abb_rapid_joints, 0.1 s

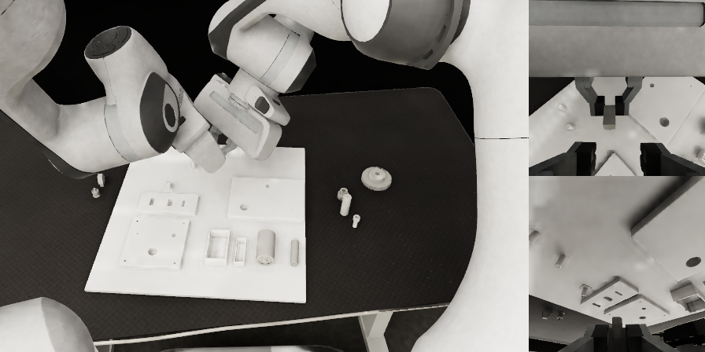R joints 7 41 14 -100 39 118 90, 542 45 107, -40 57 -71, -80 -60 -3, 12. L joints 26 20 -43 -142 -13 175 100, 507 79 145, 23 -31 -92, -82 -57 -1, 32. Camera -122 3 726, 69 -5 -73, -7 -100 0
T_ROB_R: MoveAbsJ [6.6,40.9,13.6,-100.1,38.5,118.4,90.0], vmax, fine, tool0;
T_ROB_R: g_MoveTo 11.8;
T_ROB_L: MoveAbsJ [26.3,20.1,-43.1,-141.9,-12.8,174.5,99.7], vmax, fine, tool0;
T_ROB_L: g_MoveTo 31.8;

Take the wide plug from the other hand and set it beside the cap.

T_ROB_R: MoveAbsJ [7.4,37.8,13.3,-104.1,39.2,120.8,92.1], vmax, fine, tool0;
T_ROB_R: g_MoveTo 0.0;
T_ROB_L: g_MoveTo 33.4;
